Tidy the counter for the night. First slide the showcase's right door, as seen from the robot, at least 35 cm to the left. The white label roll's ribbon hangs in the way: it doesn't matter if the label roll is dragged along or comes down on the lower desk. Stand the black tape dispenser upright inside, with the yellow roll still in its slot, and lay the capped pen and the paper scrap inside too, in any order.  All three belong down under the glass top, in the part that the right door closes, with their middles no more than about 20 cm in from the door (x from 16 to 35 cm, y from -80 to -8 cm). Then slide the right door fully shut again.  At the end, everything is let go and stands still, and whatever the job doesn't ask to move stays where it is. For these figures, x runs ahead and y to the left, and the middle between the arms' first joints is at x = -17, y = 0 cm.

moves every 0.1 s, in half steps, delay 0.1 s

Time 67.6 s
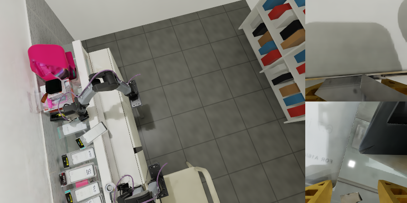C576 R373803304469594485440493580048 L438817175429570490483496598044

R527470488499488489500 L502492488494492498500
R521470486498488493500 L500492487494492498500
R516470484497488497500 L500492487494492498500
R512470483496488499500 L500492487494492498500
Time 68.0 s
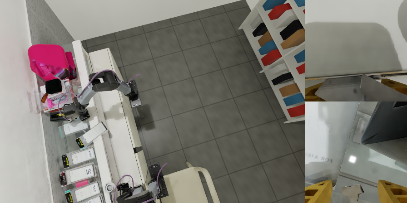C576 R375803305473595487440494580048 L438817175429570490483496598044

R513470481496488499500 L500492487494494498500
R513470481496488499500 L502492488494494498500
R508470482494490500500 L500492487494492498500
R499470483492494504500 L500492487494492498500
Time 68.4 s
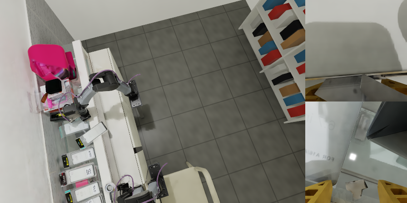C576 R378803304477597487437496578048 L438817175429570490483496598044

R488472486492498506500 L502492488494492498500
R483476486493500508500 L500492487494492498500
R482484490495500509500 L500492487494492498500
R489492494496500505500 L500492487494492498500
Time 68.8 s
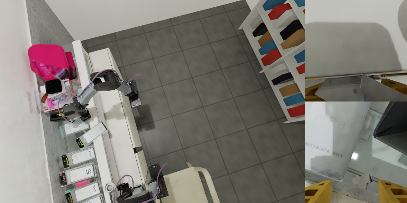C576 R378800303477596485436497577048 L438817175429570490483496598044

R490496497 L500492487494492498500
R490498497 L502492488494492498500
R490498499 L502492488494492498500
R490498499 L500492487494494498500
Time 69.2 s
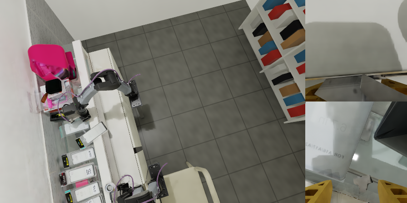C576 R377799303477596484436497577048 L438817175429570490483496598044

R492500499 L502492488494494498500
R496500501 L502492488494492498500
L500492487494492498500
L500492487494492498500
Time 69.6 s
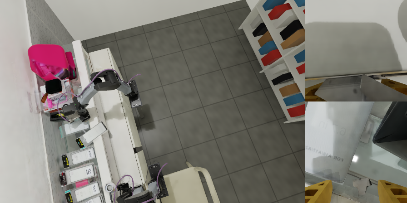C576 R377799302475595483436497577048 L438817175429570490483496598044

L500492487494492498500
L500492487494492498500
R499502510501494498495 L500492487494492498500
R497504516501488496495 L500492487494492498500
R496504520500486494494 L500492487494494498500
R500512519502486492494 L500492487494492498500
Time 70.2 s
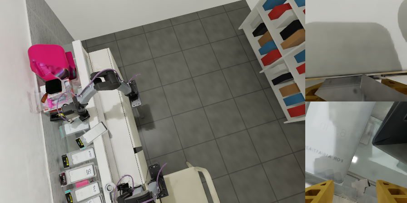C576 R375798303474595481433496574042 L438817175429570490483496598044

R510524516504486489494 L500492487494494498500
R520534511505488485494 L502492488494492498500
R520538511505492485494 L500492487494492498500
R519542513505496485494 L500492487494492498500
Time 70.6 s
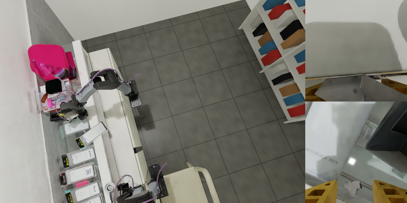C576 R374797303475595480429496570034 L438817175429570490483496598044

R517540512505498485500 L500492487494492498500
R517536512505500485500 L502492488494494498500
R517534512504502487500 L500492487494492498500
R515530511504502487500 L500492487494492498500
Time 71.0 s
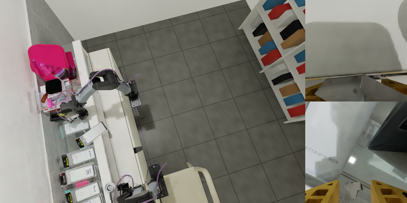C576 R374799303476595480428497569031 L438817175429570490483496598044

R515528511504502489500 L500492487494492498500
R515528511504502489500 L500492487494494498500
R515524511504502489500 L500492487494492498500
R514518509503500490500 L500492487494492498500
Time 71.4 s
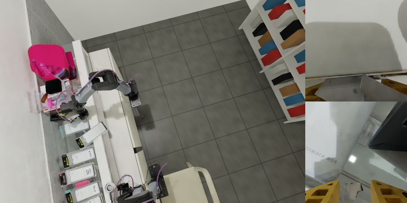C576 R374801304478596481428498569031 L438817175429570490483496598044

R511512506502500492500 L500492487494492498500
R508506502 L502492488494492498500
R504502501 L500492487494492498500
L502492488494494498500
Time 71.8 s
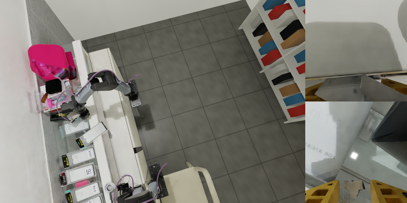C576 R376802305481597482428499569031 L438817175429570490483496598044

L500492487494492498500
L500492487494492498500
R498502499 L502492488494494498500
R498508499 L500492487494492498500
R498510499 L500492487494492498500
R498512499 L502492488494494498500
R498510499 L502492488494492498500
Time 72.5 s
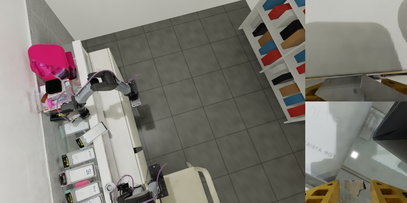C576 R376803305482597482428500569031 L438817175429570490483496598044

R498506499 L500492487494492498500
R496506499 L500492487494492498500
R496506499 L500492487494492498500
R496506499 L500492487494494498500
R498506499 L500492487494494498500
R500506500 L500492487494492498500
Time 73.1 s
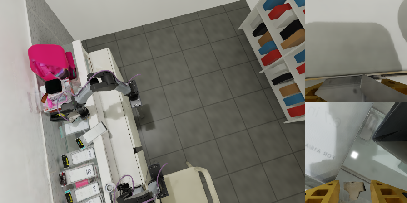C576 R375803305481597482428499569031 L438817175429570490483496598044

R504506501 L502492488494492498500
R506506502 L500492487494492498500
R506506502 L500492487494492498500
R508506502 L500492487494492498500
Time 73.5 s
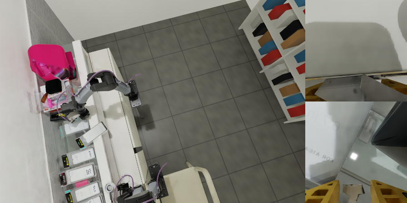C576 R375803305480596481428499569030 L438817175429570490483496598044

R507506504 L500492487494492498500
R509508505 L502492488494494498500
R511510506 L502492488494492498500
R511510506 L502492488494492498500
R511510506 L502492488494492498500
R511510506503500499495 L500492487494494498500
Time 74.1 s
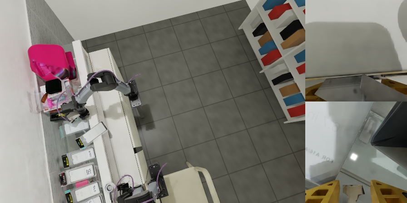C576 R375803305480596481428499569030 L438817175429570490483496598044

R513510506503500499495 L500492487494494498500
R513510506503500497494 L500492487494492498500
R515510507503500497494 L502492488494492498500
R515510507504500495494 L502492488494492498500
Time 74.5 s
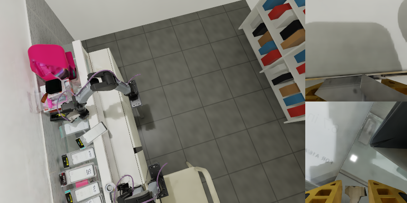C576 R374803304479596480428499569022 L438817175429570490483496598044

R515510507504500495494 L500492487494492498500
R514510509506500496494 L500492487494492498500
R516510509506500494494 L502492488494492498500
R516510509506500494494 L500492487494492498500
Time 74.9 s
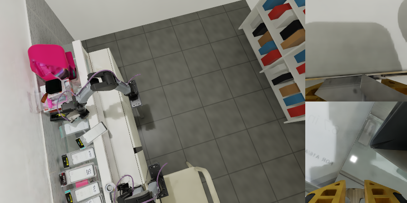C576 R374803304478595479428498569015 L438817175429570490483496598044

R516510509506502494495 L502492488494492498500
R516510509506502494495 L500492487494492498500
R516510509506502494495 L500492487494492498500
R516510509506502494495 L500492487494492498500
